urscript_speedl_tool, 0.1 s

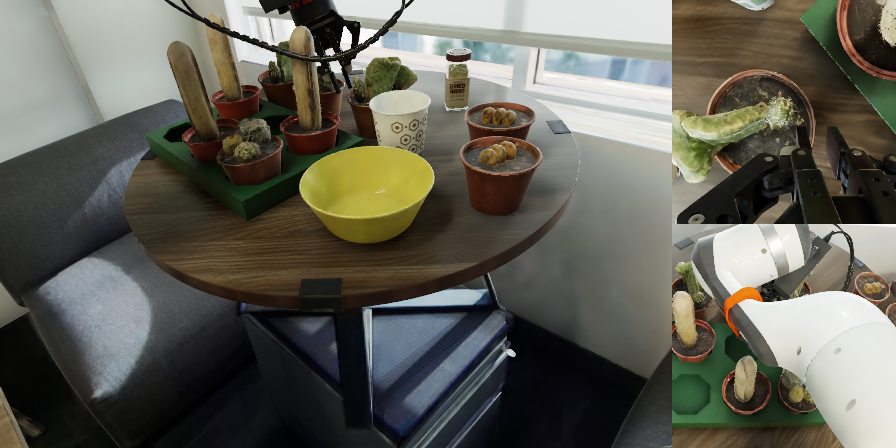R -21 284 800, 29 93 -23, -96 29 -1, 19. Camera 379, -7 59 80, 99 11 0

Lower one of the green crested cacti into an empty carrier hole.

speedl(in_tool([0.000, -0.001, 0.030, 0.00, 0.00, 0.00]), a=5)
rq_move(200)
